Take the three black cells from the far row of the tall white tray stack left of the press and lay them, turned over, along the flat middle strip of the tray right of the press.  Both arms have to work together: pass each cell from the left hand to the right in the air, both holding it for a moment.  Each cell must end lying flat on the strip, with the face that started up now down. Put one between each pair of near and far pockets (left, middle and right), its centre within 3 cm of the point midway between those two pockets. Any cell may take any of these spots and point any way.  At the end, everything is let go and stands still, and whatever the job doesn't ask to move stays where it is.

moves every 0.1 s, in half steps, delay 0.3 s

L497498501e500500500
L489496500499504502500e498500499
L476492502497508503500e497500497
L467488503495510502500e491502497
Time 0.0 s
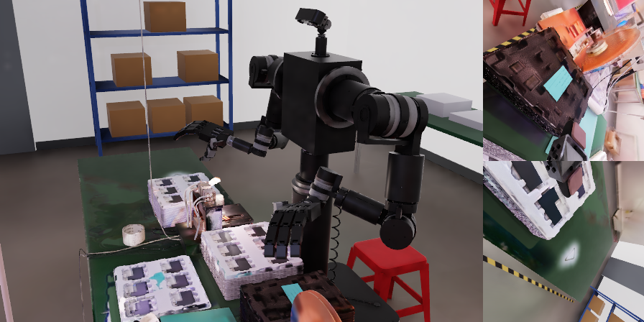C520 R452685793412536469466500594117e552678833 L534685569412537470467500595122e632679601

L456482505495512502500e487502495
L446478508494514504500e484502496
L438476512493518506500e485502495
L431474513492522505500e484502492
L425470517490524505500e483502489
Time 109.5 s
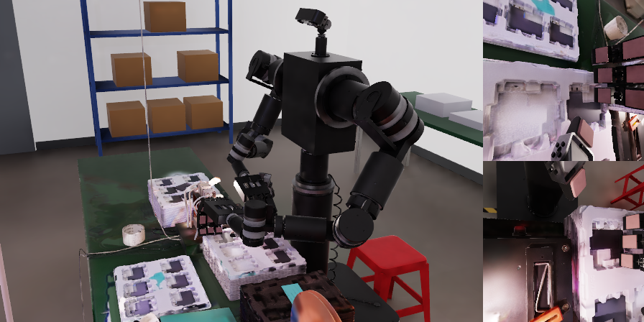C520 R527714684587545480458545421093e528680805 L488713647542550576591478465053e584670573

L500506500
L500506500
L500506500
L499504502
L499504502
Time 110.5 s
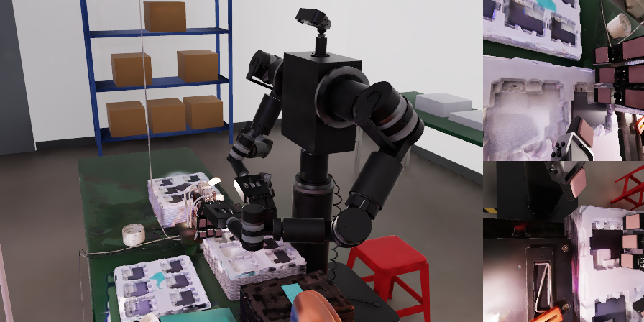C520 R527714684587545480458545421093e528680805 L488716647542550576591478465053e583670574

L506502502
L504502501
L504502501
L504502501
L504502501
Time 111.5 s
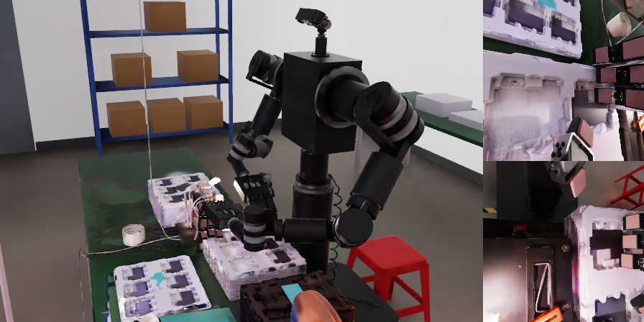C520 R527714684587545480458545421093e528680805 L489716648542550576591478465053e584671574

L504492499516500504500
L504490499517500506500
L504490499517500506500
L506488502510500502500
L505484504
L508484503
L509486503
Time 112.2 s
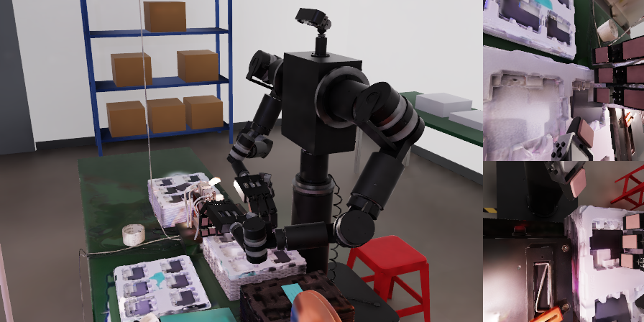C520 R527714684587545480458545421093e528680805 L489714648539542582592487462053e585671576

L511490504
L511492504
L513492505
L515492505
L517496506
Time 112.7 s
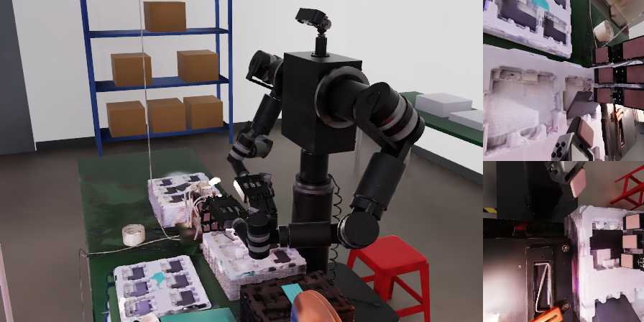C520 R527714684587545480458545421093e528680805 L492710649540541582592487462053e588672575

L519498507
L518500504
L516502504
L508500503
hold
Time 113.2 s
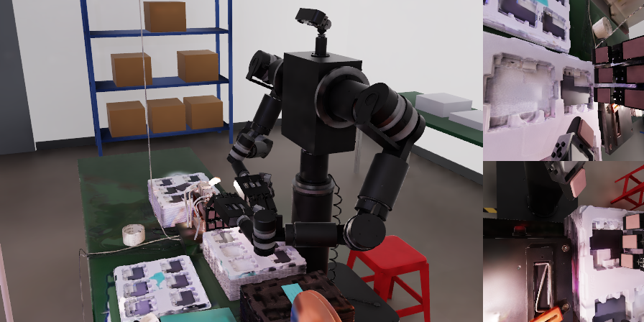C520 R527714684587545480458545421093e528680805 L496709650540541582592487462053e593673574

hold
hold
L489500496496500499500
L477500494492500497500
L473498492492500497500
L475498493492500497500
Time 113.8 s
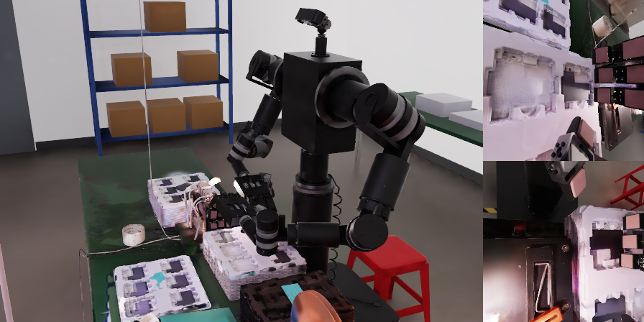C520 R527714684587545480458545421093e528680805 L497709650540541582592487462053e594673574

L484498496
L488504498496500501500
L486510497492500497500
L486510497492500497500
L487508495494500498500
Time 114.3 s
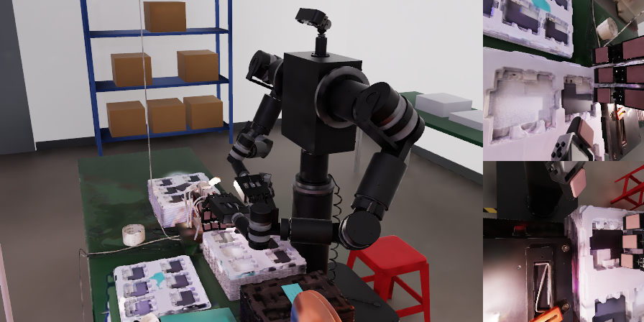C520 R527714684587545480458545421093e528680805 L492709649541545579591482463053e588671573

L491508497496500499500
L490508498496502499500
L494508500
L497508501
L500510500
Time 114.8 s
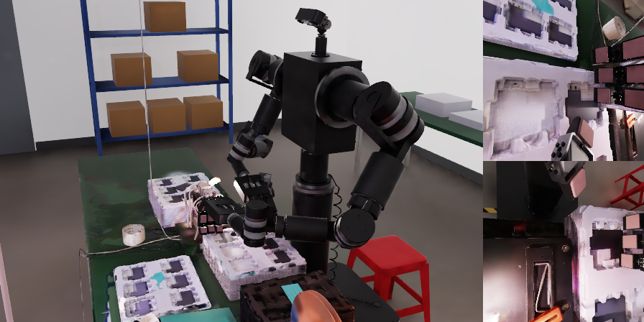C520 R527714684587545480458545421093e528680805 L488712648542549577591478464053e585670573

L500508500
L500508500
L500506500
L499506502
L499506502
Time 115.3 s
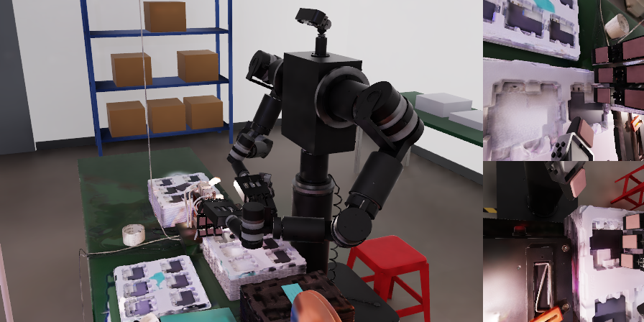C520 R527714684587545480458545421093e528680805 L488714647542549576591478464053e583670573

hold
L500504500
L500504500
L502504501
L502506501
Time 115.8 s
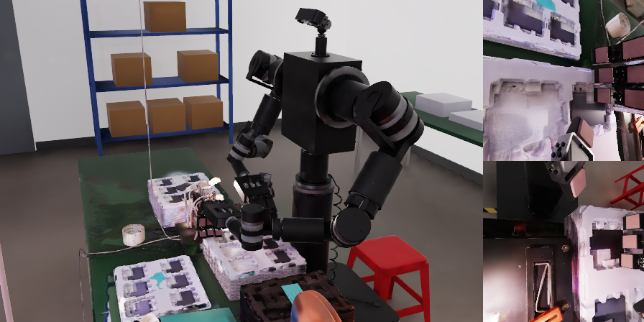C520 R527714684587545480458545421093e528680805 L488715648542549576591478464053e583670574

L502504501
L504502501
L506502502
L504502501
L504500501
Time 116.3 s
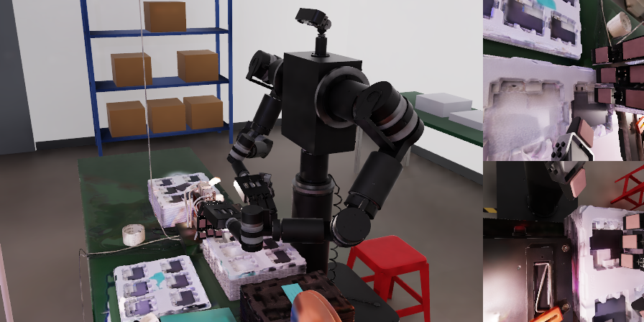C520 R527714684587545480458545421093e528680805 L488716648542549576591478464053e583670574

L506500502
L504502501
hold
hold
hold
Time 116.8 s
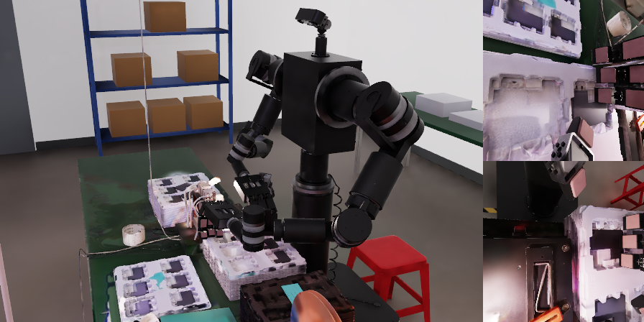C520 R527714684587545480458545421093e528680805 L489716648542549576591478464053e584670574

hold
R499506502496498501500
R499508504492498499500
R499508504491500497500
R501508504490502498500
R501508504492502497500
R499508502494500498500
R499506502
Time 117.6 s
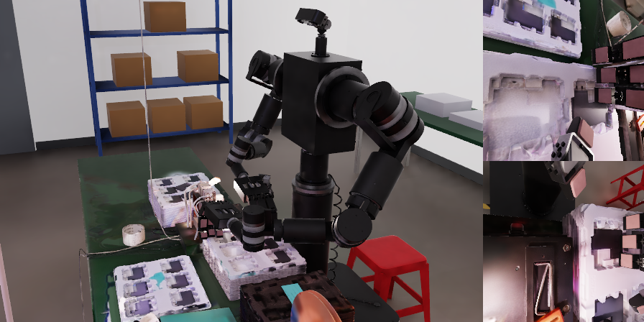C520 R527716685587544478459540418093e528680807 L489716648542549576591478464053e584670574

R499504502496500499500
R499506502494500500500
R501506503494500498500
R501506503494500498500
R499506502494500498500
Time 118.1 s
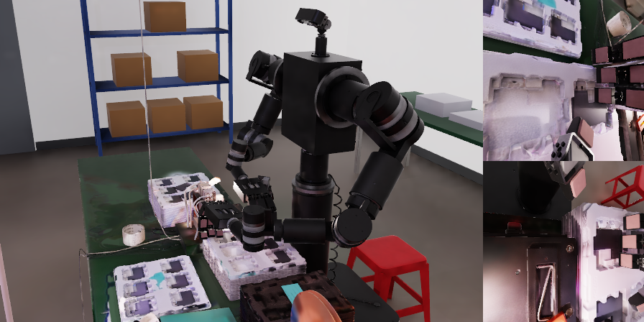C520 R527717685588541475459536416094e529680810 L489716648542549576591478464053e584670574

R499504502494500498500
R499504502496502499500
R502506501496502499500
R502506501494500500500
R499504502494500500500
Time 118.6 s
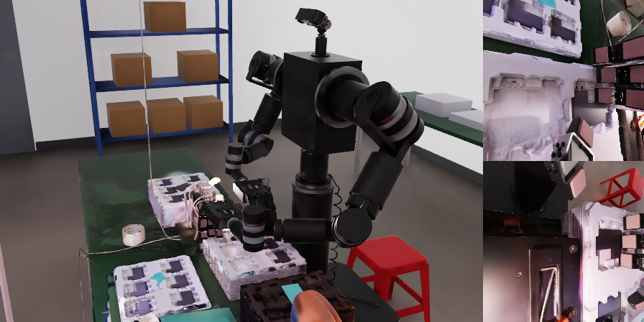C520 R527718685588539473459531414094e529680811 L489716648542549576591478464053e584670574

hold
hold
hold
hold
hold
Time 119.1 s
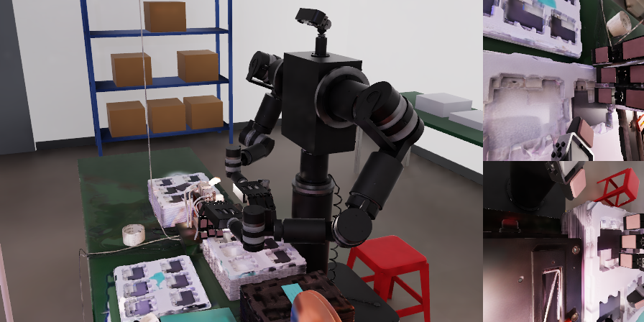C520 R527719685588537471459528413093e530680811 L489716648542549576591478464053e584670574

L504494501
L504488501
L504486501
L504484501
L504486501500498500500
L506486502
L508490503500494500500
